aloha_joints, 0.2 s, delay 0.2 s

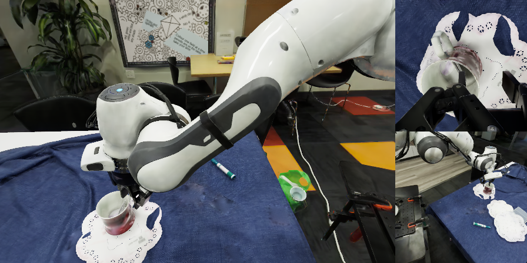R joints -3 66 16 -64 -24 138 -59, 801 90 117, 19 -3 -98, -95 23 -19, 50. Camera 502 352 579, 28 -78 -56, -94 -33 -2
[-0.058, 1.153, 0.276, -1.120, -0.427, 2.403, -1.027, 0.57]

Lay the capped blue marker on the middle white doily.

[-0.158, 0.967, 0.230, -1.490, -0.342, 2.611, -0.732, 0.63]
